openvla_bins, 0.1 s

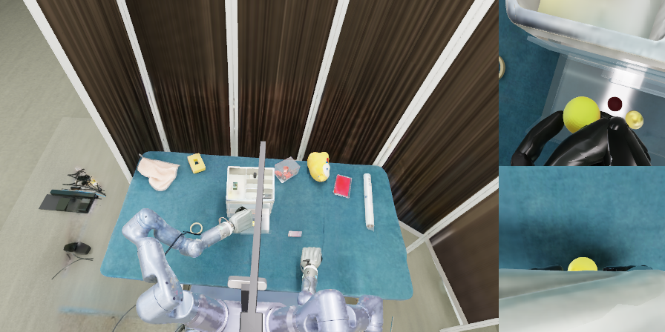R 267 437 1327, -2 60 80, 11 -80 60, 44, tips -7 95 116, -20 132 138, -23 80 86, -37 79 75, -49 78 59. L -48 230 1308, -18 29 94, 96 -17 23, 31, tips 24 92 111, 45 121 134, 40 80 83, 47 80 63, 64 78 56. Camera 1352, 2 -57 -82

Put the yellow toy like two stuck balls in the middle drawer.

128 129 129 128 128 127 88 128 128 128 128 128 128 128 128 128 128 128 128 128 128 128 130 131 135 128 128 128 53 128 128 128 128 128 128 128 128 128 128 128 128 128 128 128
